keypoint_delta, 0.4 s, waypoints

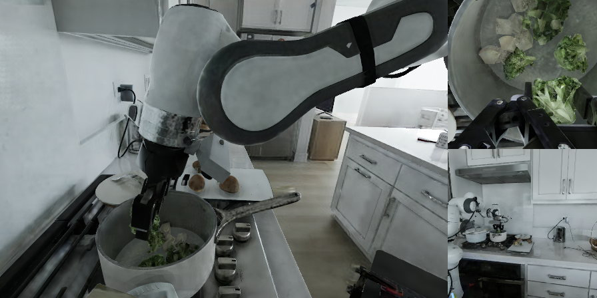R -122 268 315, -24 97 -2, -1 -3 -100, 46. Camera 408, 2 35 94, 100 -5 0

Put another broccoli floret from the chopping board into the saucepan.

R489541496493497479494500531
